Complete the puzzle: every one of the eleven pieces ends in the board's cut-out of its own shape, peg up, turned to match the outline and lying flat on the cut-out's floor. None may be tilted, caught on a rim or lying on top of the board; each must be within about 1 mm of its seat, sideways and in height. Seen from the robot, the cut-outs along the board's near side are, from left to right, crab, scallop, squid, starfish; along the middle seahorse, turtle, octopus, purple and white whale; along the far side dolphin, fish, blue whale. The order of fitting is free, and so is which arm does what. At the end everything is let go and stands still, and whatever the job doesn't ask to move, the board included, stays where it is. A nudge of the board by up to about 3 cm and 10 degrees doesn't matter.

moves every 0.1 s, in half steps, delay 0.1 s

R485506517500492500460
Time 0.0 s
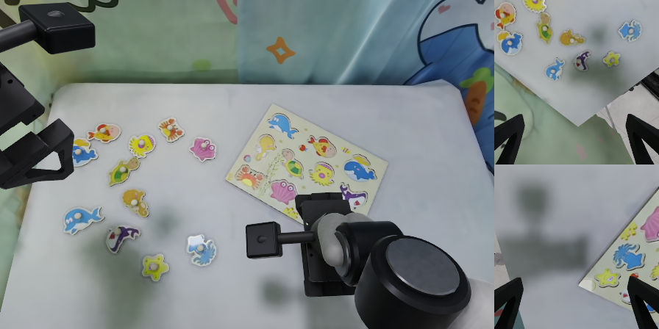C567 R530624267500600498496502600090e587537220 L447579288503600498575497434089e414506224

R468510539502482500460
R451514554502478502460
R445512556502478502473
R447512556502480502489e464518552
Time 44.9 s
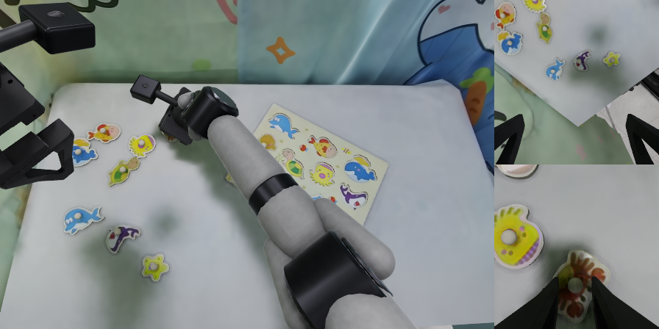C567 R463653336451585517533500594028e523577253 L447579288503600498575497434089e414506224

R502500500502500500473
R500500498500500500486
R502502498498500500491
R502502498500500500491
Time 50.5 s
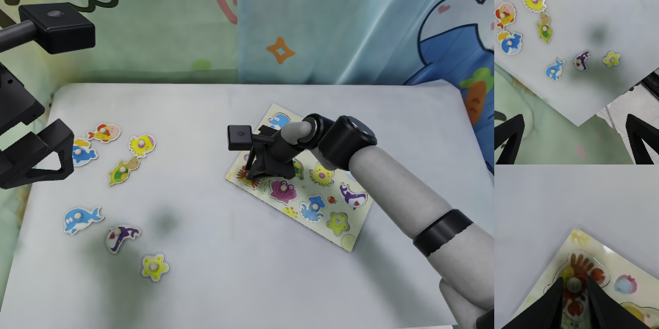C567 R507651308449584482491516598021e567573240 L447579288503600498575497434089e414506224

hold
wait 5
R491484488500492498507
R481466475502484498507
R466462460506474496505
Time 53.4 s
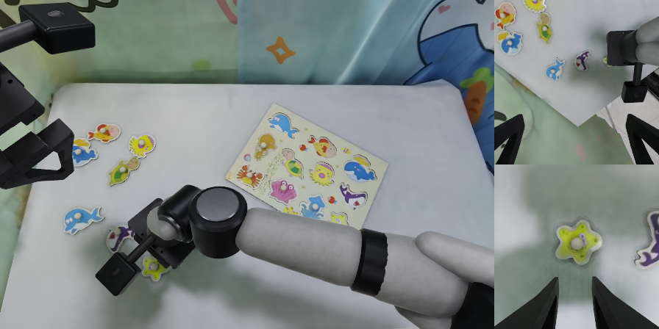C567 R466645265481595475420499560028e557569246 L447579288503600498575497434089e414506224

R487508481502488496500
R493508486500492496500
R494508490502492496500
R496510490502492496500
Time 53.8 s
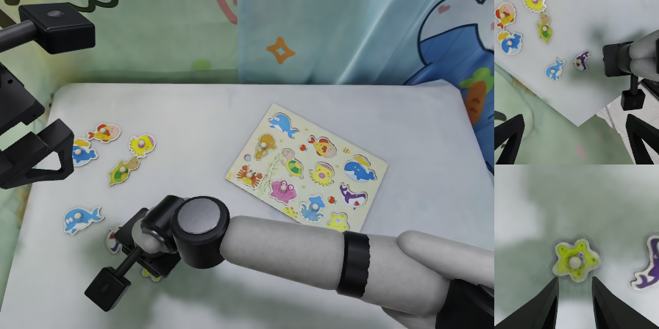C567 R464646263483596476417499556028e555570247 L447579288503600498575497434089e414506224

R496510490500490498500
R496510490500490498500
R498510490502492496500
R499510488502492496500
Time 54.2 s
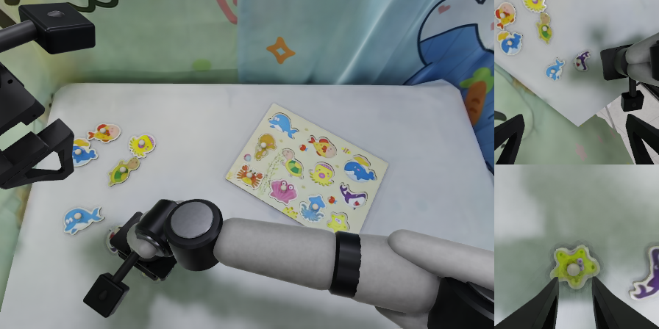C567 R463648262485596477414499551028e553570247 L447579288503600498575497434089e414506224

R498506494
R502502498
R504502496
R504502496
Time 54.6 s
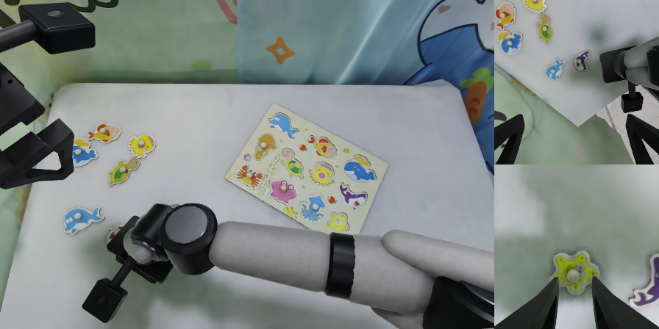C567 R462648262486596477413499549028e552570248 L447579288503600498575497434089e414506224

R504502496
R502502496
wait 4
R498508500
R496514500
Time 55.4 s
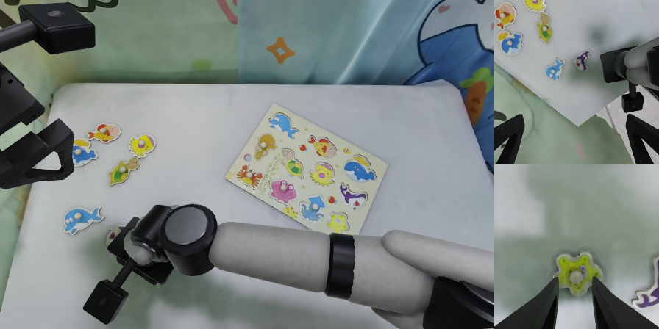C567 R463649262487596477413500549028e552571248 L447579288503600498575497434089e414506224

R498514502
R498512498
R498512498
R498514498
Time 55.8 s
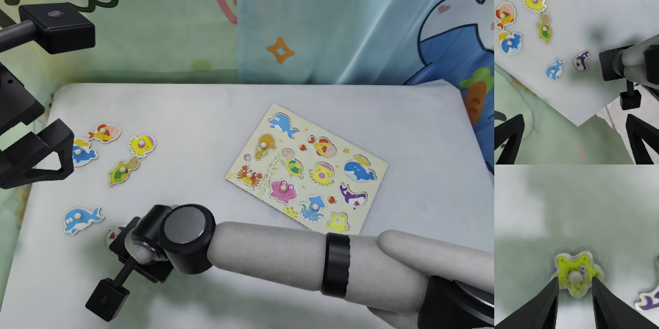C567 R463651262488597477413501549028e551571248 L447579288503600498575497434089e414506224

R498510498
R498508498
R498508500
R498508500
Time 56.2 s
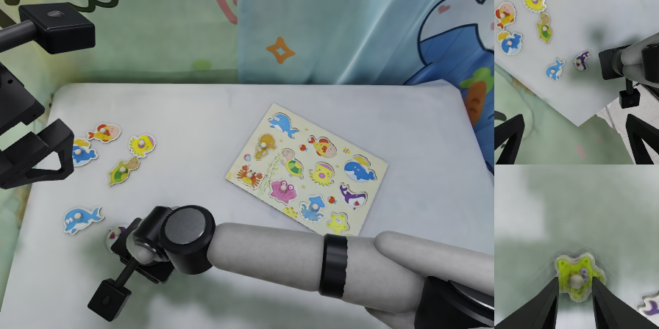C567 R463652262488597477413501549028e551572248 L447579288503600498575497434089e414506224

R498506498
R496504498
R496504498
R498502500
R498502500
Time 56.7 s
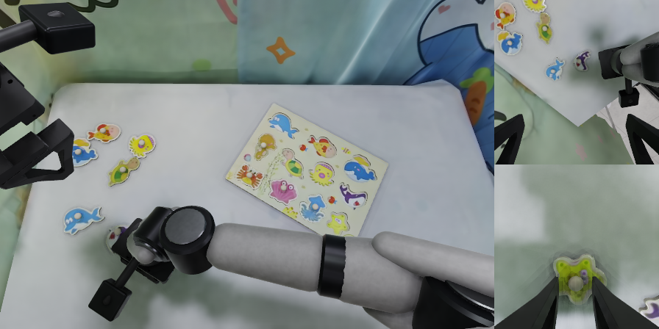C567 R463653262488596477413501549028e551572247 L447579288503600498575497434089e414506224

hold
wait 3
R502502500498502502500
R504502502
R504502502
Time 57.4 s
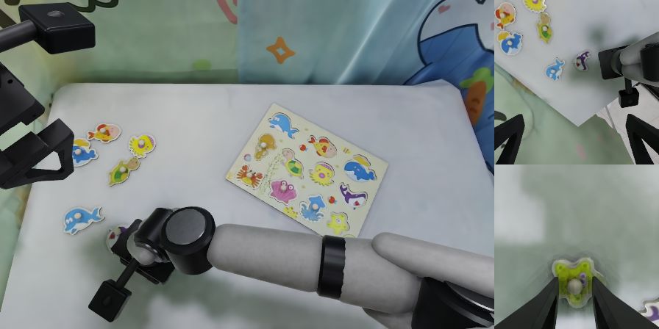C567 R462653261487596476412500548028e551573247 L447579288503600498575497434089e414506224

R504500504
R502500504
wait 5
R500500500500500500472
R500500500500500500472
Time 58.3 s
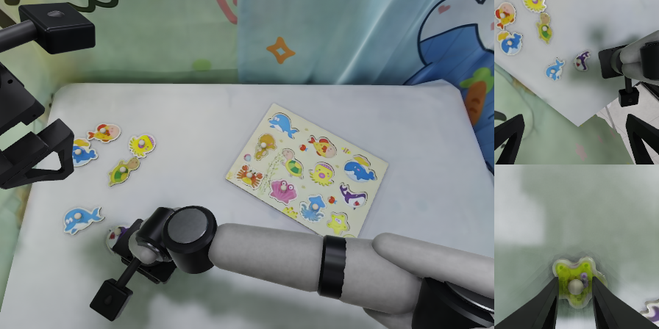C567 R463654261487596476413500549013e551573247 L447579288503600498575497434089e414506224

R500500500500500500486
R500500500500500500491
R500498500500500500491
R500500500500500500491
R512480503500508498491
R522462503500516498491
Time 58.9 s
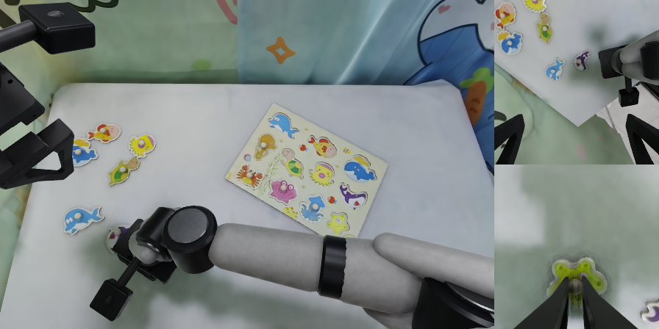C567 R463653261487596475414501551011e553572247 L447579288503600498575497434089e414506224

R544460510500526498491
R557468517502534496491
R573480517500538494491
R573482513500536496491
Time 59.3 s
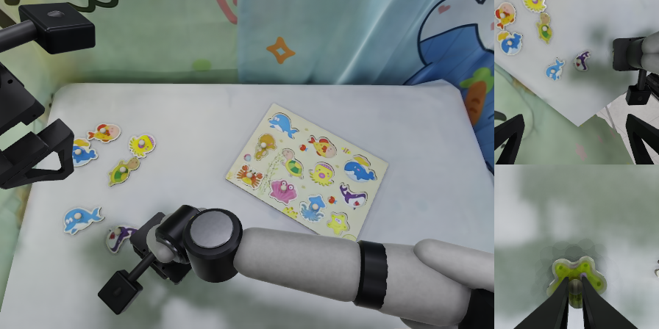C567 R475646263483596479429503570011e562567243 L447579288503600498575497434089e414506224

R549488512500524496491
R552492510500522496491
R558490509500528498491
R552492508500524496491
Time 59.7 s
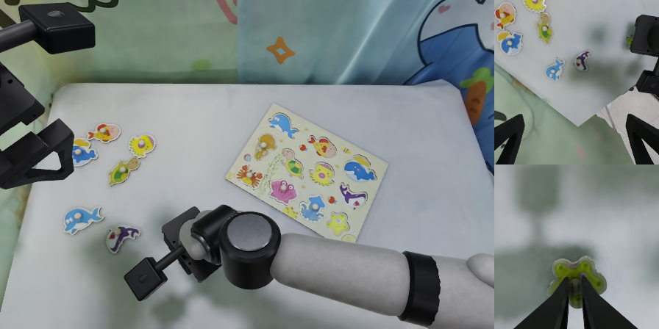C567 R486644266481597482442504582011e570563239 L447579288503600498575497434089e414506224

R557496513498524494491
R558492509498528498491
R554494511500524498491
R562502507500524496491
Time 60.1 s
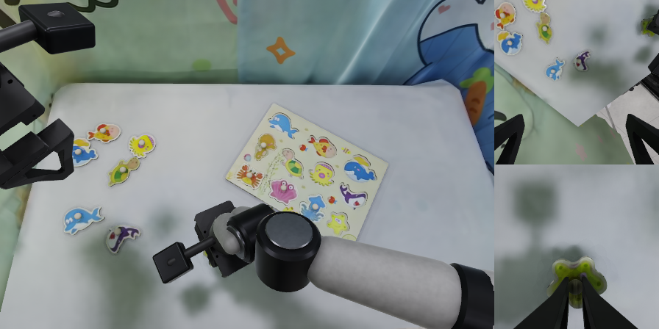C567 R497643268480597485457505590011e576559234 L447579288503600498575497434089e414506224

R562498507498528496491
R554496509498524496491
R560498511500524496491
R562498505500528498491
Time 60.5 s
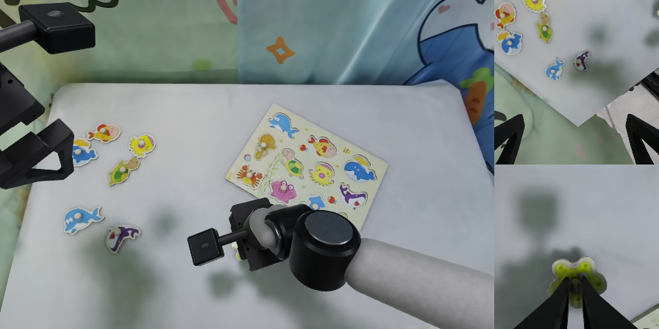C567 R507642270479597489474506596011e582556229 L447579288503600498575497434089e414506224

R558498507498524496491
R562502507498524496491
R564500509498528498491
R558502507498524496491
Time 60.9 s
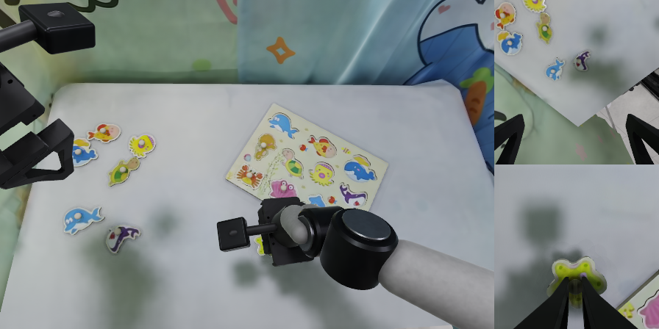C567 R518642272479597491489507599011e585553225 L447579288503600498575497434089e414506224

R560504507498524494491
R562504509498528496491
R560504509500526496491
R566506507498528494491
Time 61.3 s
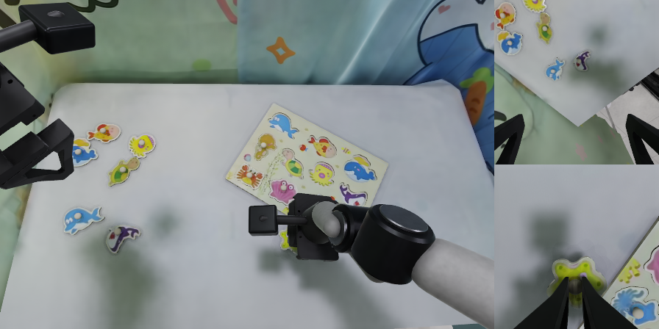C567 R530642275480598495509507599011e588549220 L447579288503600498575497434089e414506224

R570508507498530496491
R558506509498524496491
R558508507498526494491
R558508507498530496491
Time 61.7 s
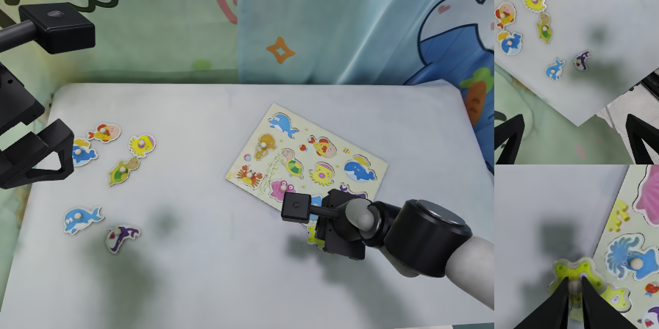C567 R540643276481598497525507597011e590547217 L447579288503600498575497434089e414506224

R546506504498522496491
R548508502498522496491
R540510504498524498491
R542510504498522496491
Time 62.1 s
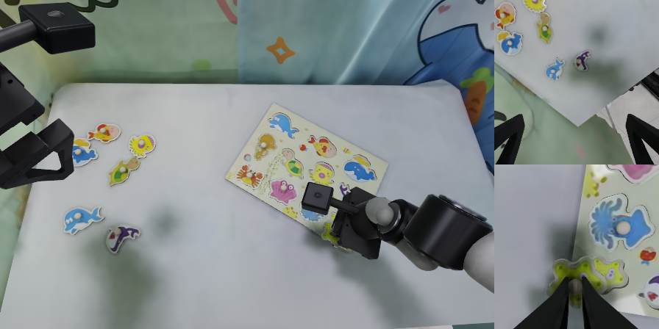C567 R549645278482598500541507591011e591547216 L447579288503600498575497434089e414506224

R536512502498526496491
R524514501498528496491
R516512501498520496491
R504514500498508500491
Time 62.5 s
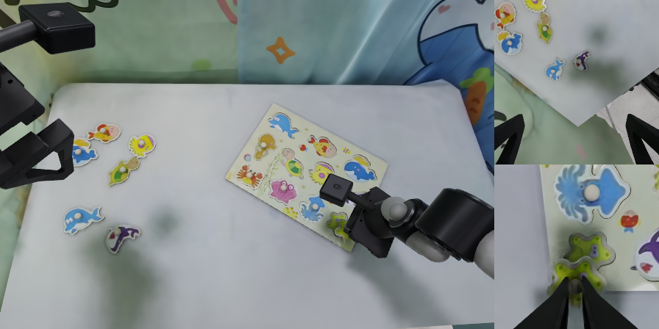C567 R556647279485599503556506582011e591547216 L447579288503600498575497434089e414506224

R494514504
R494514504
R492510504500498500491
R494506504
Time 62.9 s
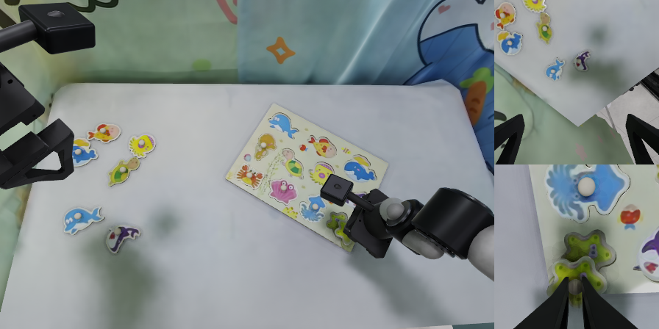C567 R555649279485599502557507582011e591550217 L447579288503600498575497434089e414506224

R494506506
R494510506
R492508506
R494506502
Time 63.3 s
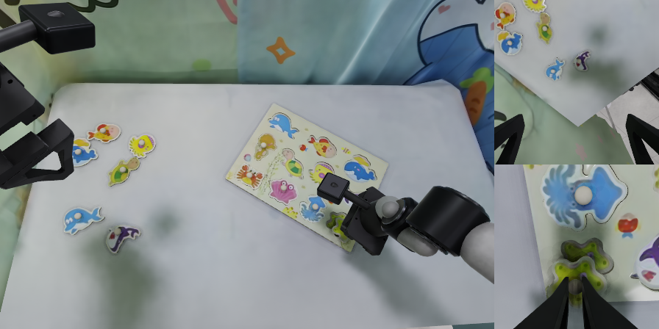C567 R554650280485599503557507582011e590551218 L447579288503600498575497434089e414506224

R498502502
hold
hold
hold
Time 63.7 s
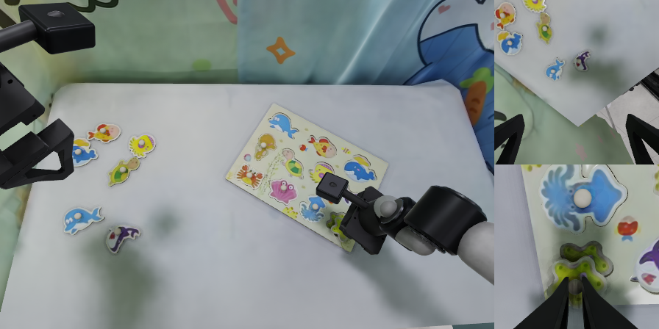C567 R554650281485599503556506582011e590552218 L447579288503600498575497434089e414506224

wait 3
R500500504
R498502508
R498500506
R496502504
R496506504
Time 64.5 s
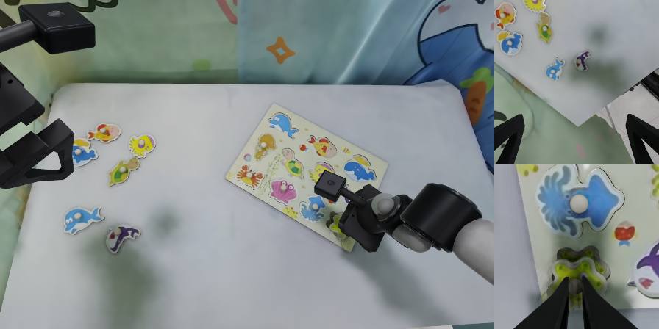C567 R554651282485599503557506582011e590553219 L447579288503600498575497434089e414506224

R496504508
R494500510
R496498506
R496500506
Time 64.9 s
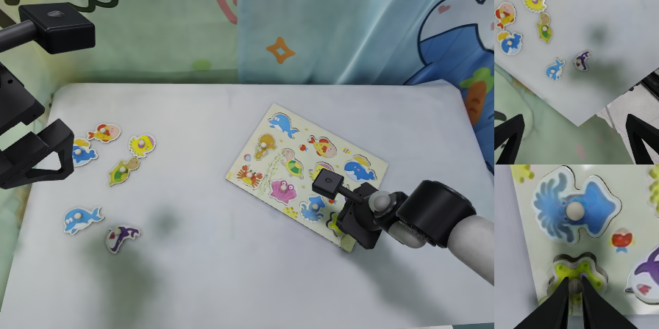C567 R553652283485599503557506582011e589554220 L447579288503600498575497434089e414506224

R496500508
R496500506
R498498504
hold
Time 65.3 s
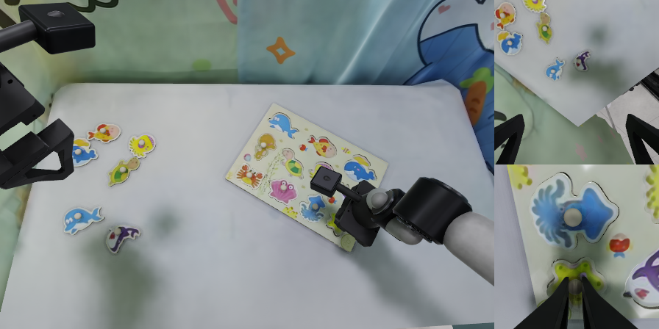C567 R553652284485599502557507582011e589555220 L447579288503600498575497434089e414506224

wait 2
R498500502500500500514
R498500502500500500512
R498498502500500500509
hold
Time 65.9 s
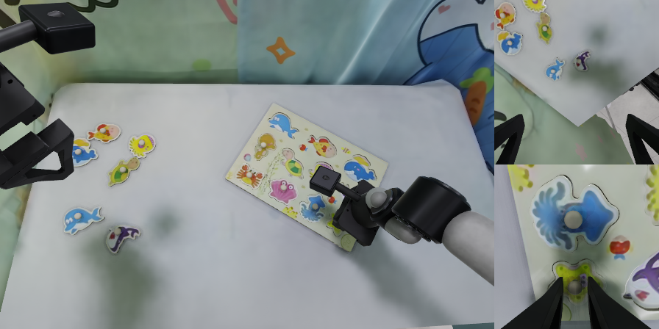C567 R552652284485599502557507582021e589555221 L447579288503600498575497434089e414506224

hold
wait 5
R480484505502498502508
R461468512504496504508
R437466525506494508505
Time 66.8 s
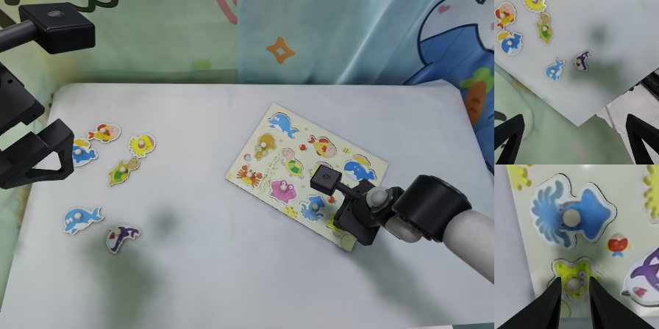C567 R550649285485599502556507582028e588555221 L447579288503600498575497434089e414506224

R426474531508494510500
R427482525506494508500
R427486525506494506500
R424488533506496506500
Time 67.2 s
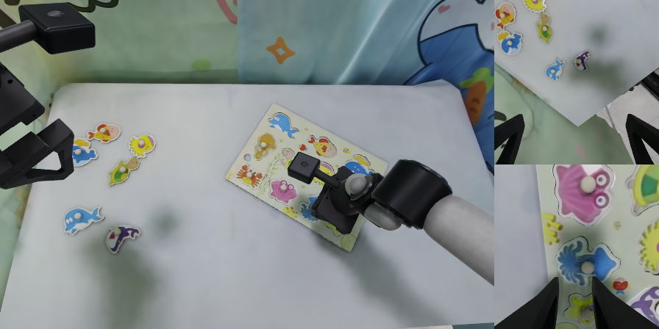C567 R535645291479598505552507585028e585558226 L447579288503600498575497434089e414506224

R430490533506496506500
R434494531506496506500
R435496529506496506500
R430494531506496506500
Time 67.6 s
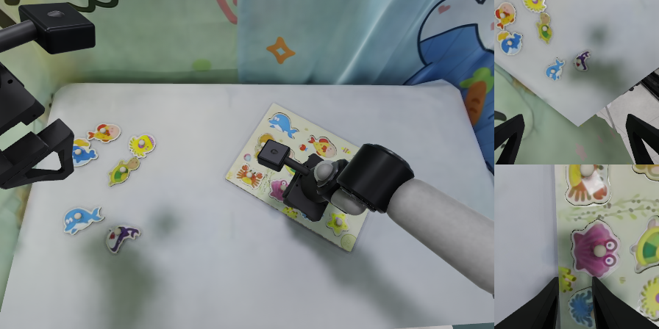C567 R522644296474596507550507586028e579564232 L447579288503600498575497434089e414506224

R427494529506494504500
R426496531506494504500
R427498527506496506500
R427500525506496506500
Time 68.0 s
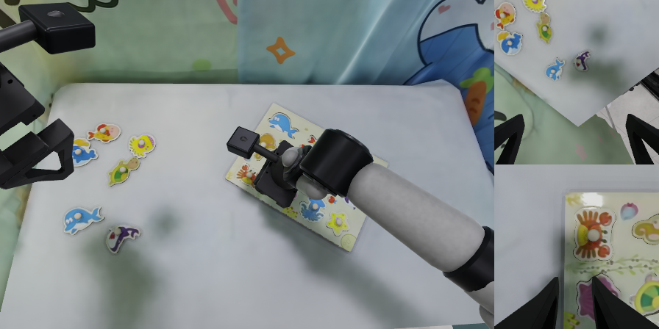C567 R510643301471595509547506588028e573568237 L447579288503600498575497434089e414506224

R429500525506496506500
R431500527504496504500
R429500527504494504500
R425498527506494506500
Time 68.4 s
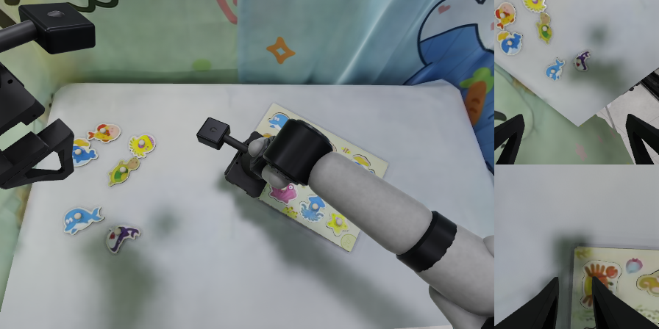C567 R496643308468594512545504589028e563573243 L447579288503600498575497434089e414506224

R421498522506494508500
R419502522504494508500
R421502526504494508500
R423500524506494508500
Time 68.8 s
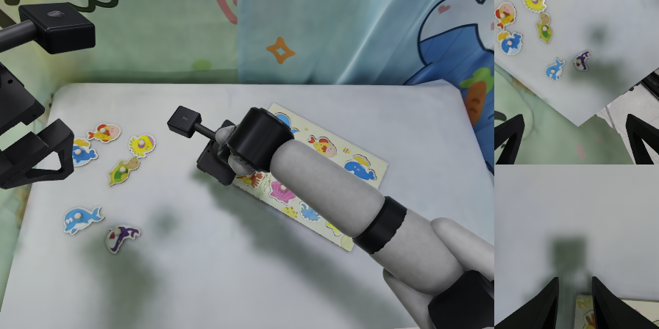C567 R482644313463592513543504590028e553576247 L447579288503600498575497434089e414506224

R423498524506494506500
R423500526506494506500
R423498526506494508500
R421500524506492508500
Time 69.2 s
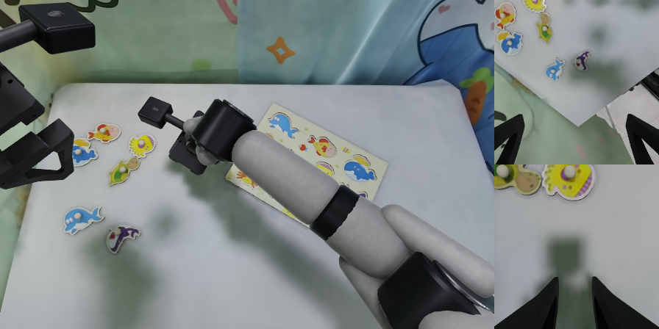C567 R468645318459590515540503592028e542577250 L447579288503600498575497434089e414506224

R425502525506494508500
R431500523506494508500
R449498514504496506500
R461502510502496504500
